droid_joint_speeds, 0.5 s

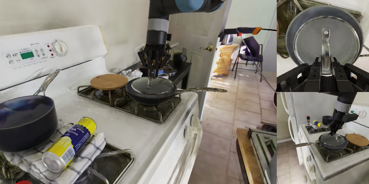R joints -203 -78 109 -113 -78 54, 525 -22 140, -4 24 -97, -98 -21 -1, 15. Camera 247 543 379, 46 -76 -45, -86 -52 0

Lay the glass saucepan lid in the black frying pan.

[0.00, 0.06, 0.04, -0.10, 0.00, 0.01, 0.95]
